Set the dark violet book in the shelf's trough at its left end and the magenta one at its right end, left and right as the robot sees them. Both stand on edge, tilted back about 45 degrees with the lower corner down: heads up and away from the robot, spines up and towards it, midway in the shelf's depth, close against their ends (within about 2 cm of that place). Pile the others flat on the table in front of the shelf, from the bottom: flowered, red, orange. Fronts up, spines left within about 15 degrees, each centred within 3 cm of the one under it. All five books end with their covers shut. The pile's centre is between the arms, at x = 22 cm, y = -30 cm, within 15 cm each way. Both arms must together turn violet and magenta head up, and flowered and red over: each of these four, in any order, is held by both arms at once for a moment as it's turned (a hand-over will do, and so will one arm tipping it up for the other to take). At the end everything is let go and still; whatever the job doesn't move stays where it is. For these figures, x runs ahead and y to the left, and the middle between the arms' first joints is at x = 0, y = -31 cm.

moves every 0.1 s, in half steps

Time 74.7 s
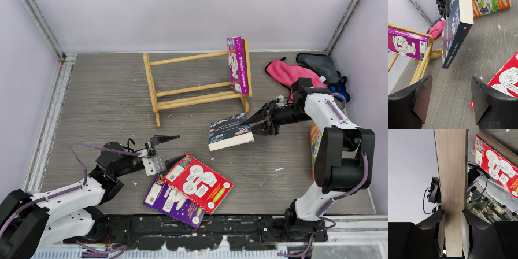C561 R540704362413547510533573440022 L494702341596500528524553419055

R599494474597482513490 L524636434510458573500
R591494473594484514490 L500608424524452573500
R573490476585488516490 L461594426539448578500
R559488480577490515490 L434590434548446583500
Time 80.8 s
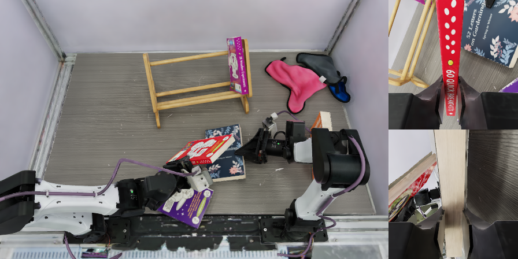C561 R535733354409531529530595493022 L498709338564530571544561434016

R493510521516500472514 L535402520493518426490
R496512520515500461507 L532410517494522430490
R496516520513502449520 L530416512494526435490
R503512524516502444510 L529418508497530438490
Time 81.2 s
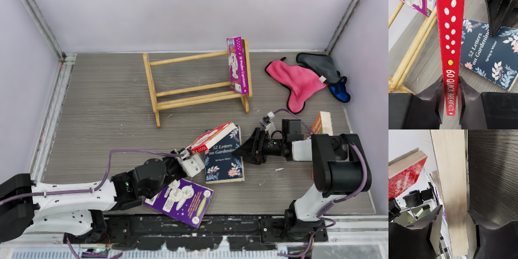C561 R533735354414542528542591493037 L500705343571521567554544429016

R517514525516502451523 L529418501499534441490
R532514525515502456515 L530416497501536441490
R551508525515500469510 L530414493500540443490
R561500525514500477500 L528412490502540444490
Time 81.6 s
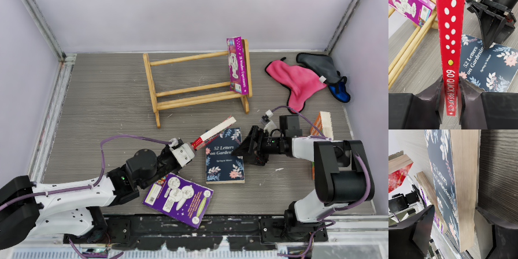C561 R536737353421555527555583493056 L501703346579514559554529421016

R563474525520496484500 L526416485501542448490
R558452521523490487500 L525422481501544452490
R532418506544466489500 L523426476500546456490
R513396494558444490500 L517426474500546456490
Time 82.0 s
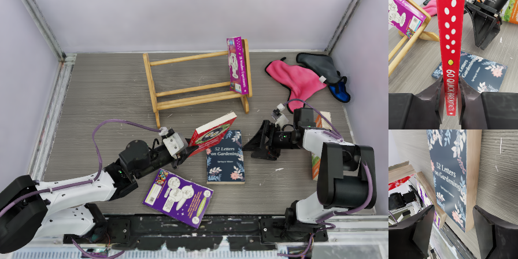C561 R544730356422555529558581501056 L503700347587507548547513413016

R489382475581420491509 L513424468502546456490
R475376462595404492509 L509422465502548456490
R464376450607396495507 L505420460503548459490
R456376441614392498500 L500418456505548460490
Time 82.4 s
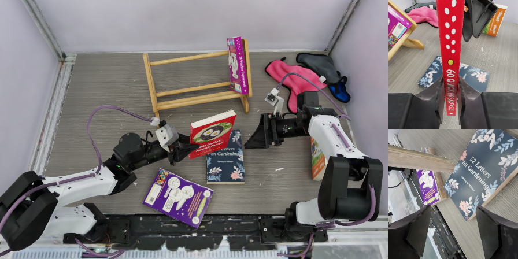C561 R541710353413547516548568555065 L503697346593499535535498407016

R458380442615396502500 L496418450508548463490
R460382442614402506500 L492422447509546465490
R466398449601416508500 L490430448512542470490
R471412454587428510500 L489438450513536475490
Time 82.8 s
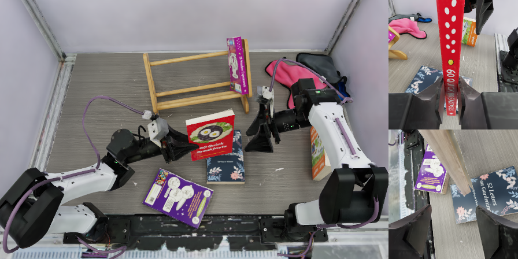C561 R535693346409541499513531594065 L502692343597490521520489403016

R480438464567448508500 L489448456515530480490
R485456474551462506500 L489456465516524482490
R489474484535474503500 L490464473518516485490
R492482491525482502500 L490468478516512489490
